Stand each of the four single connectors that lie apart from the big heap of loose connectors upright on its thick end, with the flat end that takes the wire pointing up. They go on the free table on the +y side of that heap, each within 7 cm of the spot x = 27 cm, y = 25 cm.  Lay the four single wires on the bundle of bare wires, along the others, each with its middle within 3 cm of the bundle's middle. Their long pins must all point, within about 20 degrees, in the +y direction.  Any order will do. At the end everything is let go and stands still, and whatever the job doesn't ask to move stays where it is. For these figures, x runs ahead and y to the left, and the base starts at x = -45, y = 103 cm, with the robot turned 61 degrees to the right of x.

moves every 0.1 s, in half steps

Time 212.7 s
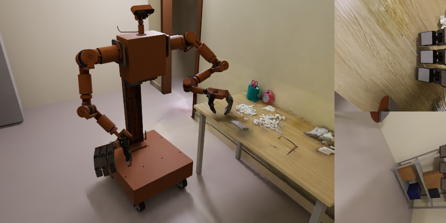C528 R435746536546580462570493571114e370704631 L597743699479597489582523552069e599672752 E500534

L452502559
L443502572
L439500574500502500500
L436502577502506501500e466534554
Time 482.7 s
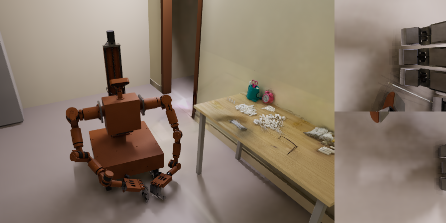C528 R419917654447585497426456552114e330833672 L479927663514599503513501401026e524827745 E500534

hold
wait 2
L503500499500500500482
L501500498500500500482
L500500500500500500506
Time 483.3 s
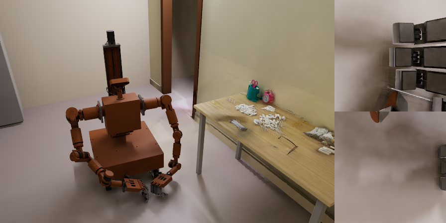C528 R419917654448585497426456552114e330833672 L479927663514599503513501401004e524827745 E500534

hold
L503502499500500500506
L500502500500500500505
L500500500500500500505
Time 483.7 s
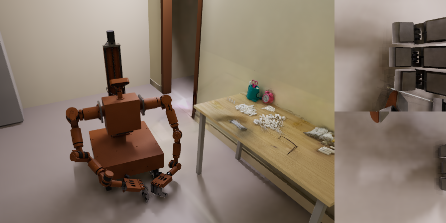C528 R419916654448585497426456552114e330833672 L479927663514599502513500401004e523827745 E500534

hold
hold
L500502500500500500505
L500500500500500500505
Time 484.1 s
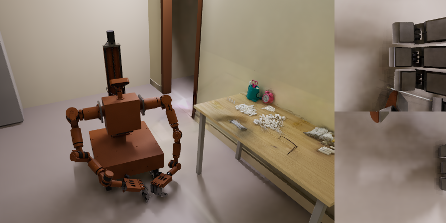C528 R419916654448585497426456552114e330833672 L479927663514599502513501401004e523827745 E500534

hold
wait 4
R500498500
R500496500
R498494499
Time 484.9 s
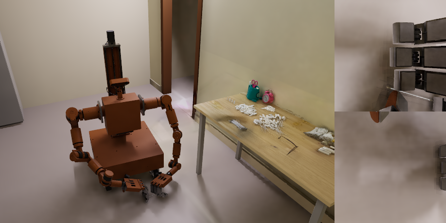C528 R419916654447585497426456552114e330833672 L479927663514599502513500401005e523827745 E500534

R498490499
R494488498
R489486496
R476480491
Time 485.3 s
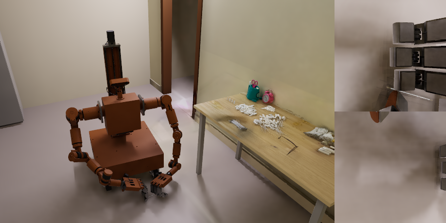C528 R417913653448585497426456552114e327834672 L479927663514599502513500401005e523827745 E500534

R467472485
R463470484
R463470486
R472480489
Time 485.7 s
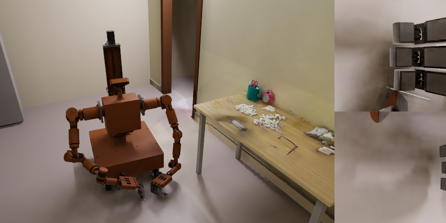C528 R410907650448585497426456552114e319835671 L479927663514599502513500401005e523827745 E500534

R481488493
R491494496
hold
hold
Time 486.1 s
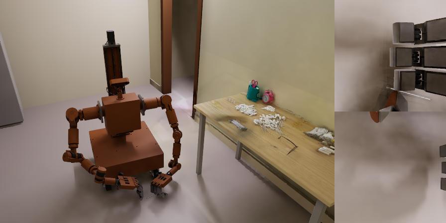C528 R408905649448585497426456552114e317835670 L479927663514599502513500401005e524827745 E500534

hold
L500496500
L500492500
L502490501
L503488499
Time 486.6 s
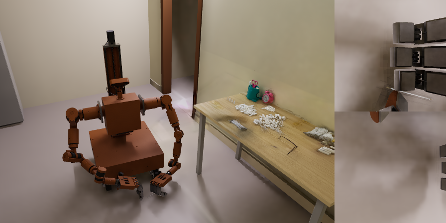C528 R408905649448585497426456552114e317835670 L478925664514599503512501401005e527826746 E500534

L500488500
L500488500
L503488499
L503490499
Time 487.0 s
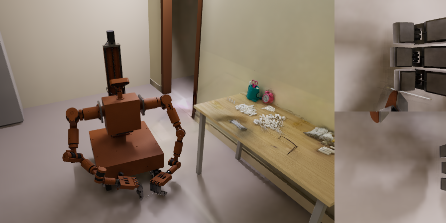C528 R408905649448585497426456552114e317835670 L478923664514599503512501401005e530824746 E500534

L503494499
hold
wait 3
B497495500
B494492500
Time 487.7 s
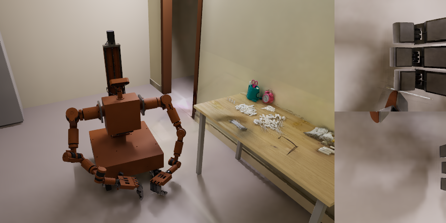C528 R408905649448585497426456552114e317835671 L478922664514599503512501401005e531823746 E500534

B491489500
B489486500
B488486500
B488486500
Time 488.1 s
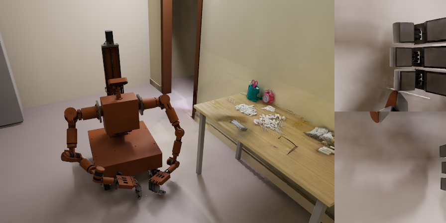C528 R404905651448585497426456552114e313835672 L474922665514599503512501401005e527823747 E500534

B488486500
B488486500
B488486500
B488486500
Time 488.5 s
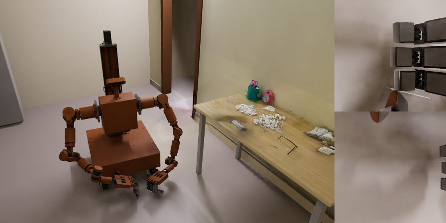C528 R400905652448585497426456552114e309835674 L470922667514599503512501401005e523823749 E500534

B488486500
B488486500
B492489500
B495492500
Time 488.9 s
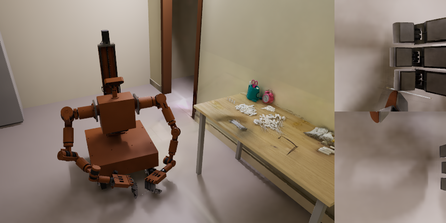C528 R396905654448585497426456552114e305835675 L466922669514599503512501401005e519823750 E500534

B498496500
hold
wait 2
R500488500e503486499 L500488500e499488502
R500474500e503472499 L498472499e499474502
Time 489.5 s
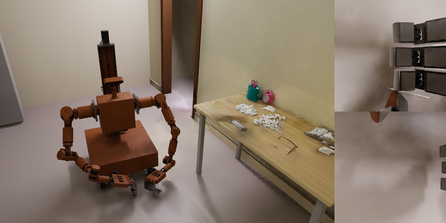C528 R395904654447585497427456552114e304834675 L466920668514599503513501401005e519822751 E500534

R501464498e501464498 L500464500e500464500
R500462500e501464498 L500464500e500464500
R500462500e500464500 L500464500e500464500
R500464500e503464499 L500464500e500464500
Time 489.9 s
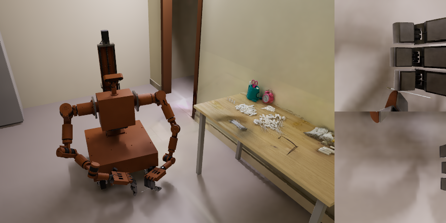C528 R395896654447585497427456552114e304826675 L466912668514599503513501401005e519814751 E500534

R500464500e501464498 L500464500e500464500
R500464500e501464498 L500464500e500464500
R500464500e503464499 L500464500e500464500
R500464500e503464499 L500466500e500464500
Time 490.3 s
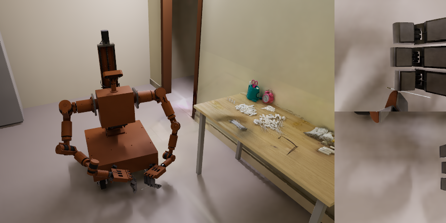C528 R395890654447585497427456552114e304820675 L466906668514599503513501401005e519808751 E500534

R500464500e501464498 L499464502e500464500
R500464500e501464498 L499464502e502464501
R500464500e503464499 L500464500e500464500
R500466500e503464499 L502466501e500466500
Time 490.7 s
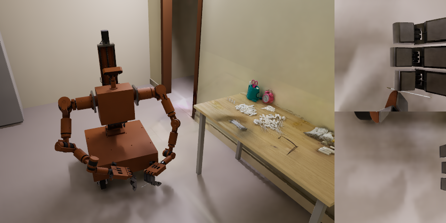C528 R395883654447585497427456552114e304813675 L466899668514599503513501401005e519801751 E500534

R500464500e501464498 L500464500e500464500
R500464500e501464498 L500464500e500464500
R501464498e503464499 L500464500e500464500
R500464500e503464499 L500464500e500464500
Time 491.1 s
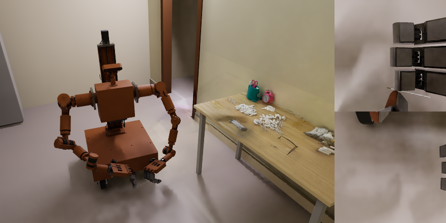C528 R395876654447585497427456552114e304806675 L466892668514599503513501401005e519794751 E500534

R500470500e500470500 L502470501e500470500
R500484500e501484498 L500484500e500484500
R500496500e503492499 Le496496500
Re504492500 Le491500501
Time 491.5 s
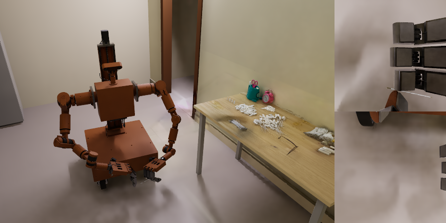C528 R396873654448585497426456552114e304803675 L465890668514599503513501401005e520790750 E500534

Re504492500 Le491500501
Re504492500 Le491500501
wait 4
R500484500e503484499 L502486501e499486502
R500472500e503470499 L502472501e499472502
R501464498e501464498 L500464500e500464500
R500464500e501464498 L498464499e500464500
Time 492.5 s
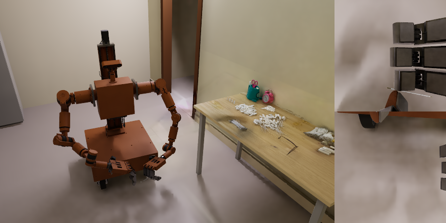C528 R395868654447585497427456552114e304798675 L465884668514599503513501401005e520786751 E500534

R500464500e500464500 L498464499e500464500
R500464500e503464499 L499464502e500464500
R500464500e503464499 L500464500e500464500
R500462500e501464498 L500464500e500464500
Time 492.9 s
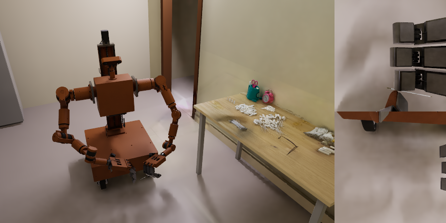C528 R395861654447585497427456552114e304791675 L465877668514599503513501401005e520779751 E500534

R500464500e501464498 L500464500e502464501
R501464498e503464499 L500464500e502464501
R500464500e503464499 L498464499e500464500
R502464501e503464499 L500464500e500464500
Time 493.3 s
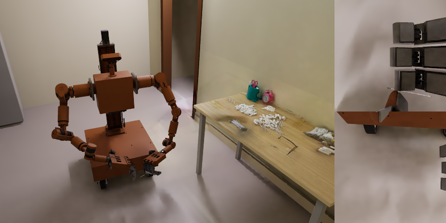C528 R395853654447585497426456552114e304784675 L466870668514599503513501401005e520771751 E500534

R502464501e501464498 L500464500e500464500
R500464500e501464498 L500464500e500464500
R500464500e500464500 L500464500e500464500
R500464500e502464501 L500464500e500464500
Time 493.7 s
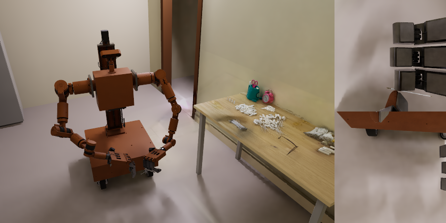C528 R395847654447585497426456552114e304778675 L466863668514599503513501401005e520765751 E500534

R501464498e503464499 L497464501e500464500
R500464500e501464498 L500464500e500464500
R500464500e500464500 L500464500e500464500
R500464500e501464498 L500464500e500464500
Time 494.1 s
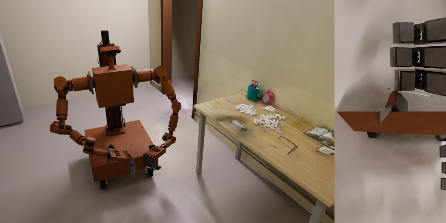C528 R395840654447585497427456552114e304770675 L466856668514599503513501401005e520758751 E500534

R500464500e500464500 L500464500e500464500
R500464500e500464500 L500464500e500464500
R500464500e502464501 L500464500e500464500
R500464500e503464499 L500464500e500464500
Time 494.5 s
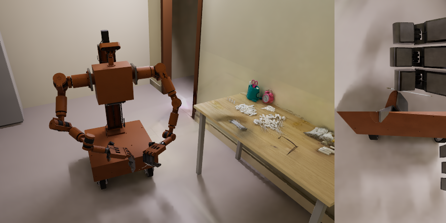C528 R395833654447585497427456552114e304763675 L466849668514599503513501401005e520751751 E500534

R500464500e501464498 L500464500e500464500
R500464500e501464498 L500464500e500464500
R500464500e501464498 L500464500e500464500
R500464500e503464499 L500464500e502464501
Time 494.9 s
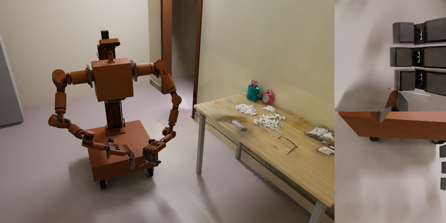C528 R395826654447585497427456552114e304756675 L466842668514599503513501401005e520744751 E500534

R502464501e503464499 L500464500e502464501
R500464500e503464499 L500464500e500464500
R501464498e501464498 L500464500e500464500
R500464500e501464498 L498464499e500464500
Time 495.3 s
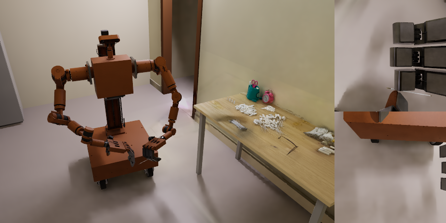C528 R395819654447585497427456552114e304749675 L466835668514599503513501401005e520737751 E500534

R500464500e500464500 L498464499e500466500
R500464500e503464499 L500464500e500464500
R501464498e503464499 L500464500e500464500
R502464501e501464498 L500464500e500464500
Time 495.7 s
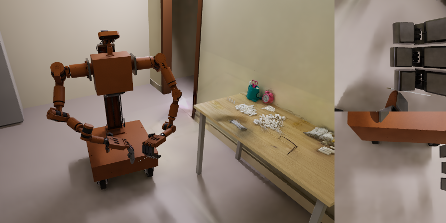C528 R395812654447585498427456552114e304742675 L466828668514599502513501401005e520730751 E500534

R502464501e501464498 L500464500e500464500
R500464500e500464500 L500464500e500464500
R500462500e500464500 L500464500e500464500
R500464500e500464500 L500466500e500464500
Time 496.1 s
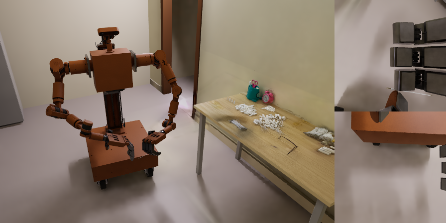C528 R395805654447585497427456552114e304735675 L466821668514599502513501401005e520723751 E500534

R500464500e500464500 L500464500e500464500
R500464500e502464501 L500464500e500464500
R500464500e502464501 L502464501e500464500
R500464500e501464498 L500464500e500464500
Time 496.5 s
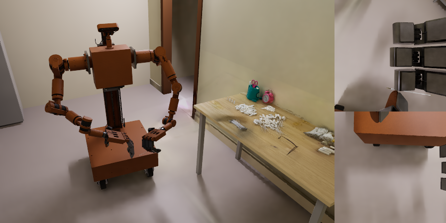C528 R395798654447585498427456552114e304729675 L466814668514599502513501401005e520716751 E500534

R500464500e501464498 L500464500e500464500
R500472500e501472498 L500472500e500472500
R500486500e501486498 L500486500e502486501
Re503494499 Le496498500
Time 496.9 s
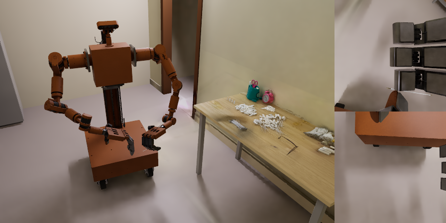C528 R396793654448585497426457552114e304725675 L465810668514599503513501401005e520712751 E500534

Re504494500 Le494498500
Re504494500 Le494498500
Re504494500 Le493500502
hold
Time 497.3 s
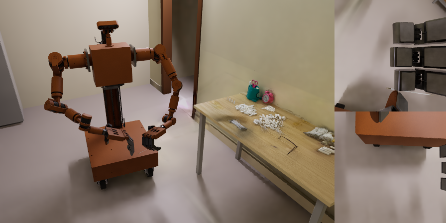C528 R396794654448585497426457552114e304725675 L466810668514599503513501401005e521711751 E500534

hold
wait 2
L499490502
L502482501
L504462500
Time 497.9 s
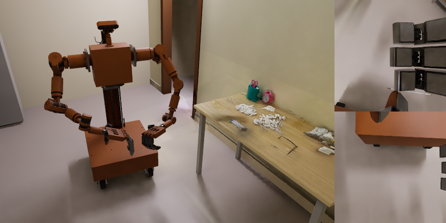C528 R395794654448585497426456552114e304725675 L465808669514599503512501401005e524709751 E500534

L506444500500502500500
L508422501499504502500
L511406500500504500500
L511394500500506500500
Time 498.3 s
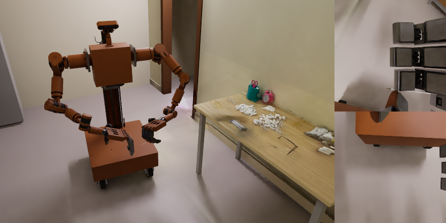C528 R395794654448585497426456552114e304725675 L466790669513599502509501400005e537697753 E500534

L513388501
L511386498498504499500
L511388500500506500500
L514390503500506500500
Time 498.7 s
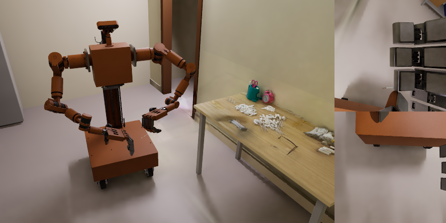C528 R395794654448585497426456552114e304725675 L468767669513599501505501400004e548681756 E500534

L517394506498506499500
L521402512497508501500
L525410518497510501500
L534420528498512499500
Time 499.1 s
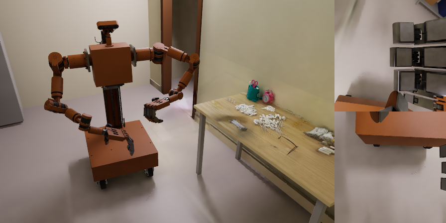C528 R395794654448585497426456552114e304725675 L473746674512599500498501400004e555665763 E500534

L537428531498514499500e525448546
L544436541498516499500e523468562
L550446547496516499500
L558456555496518499500
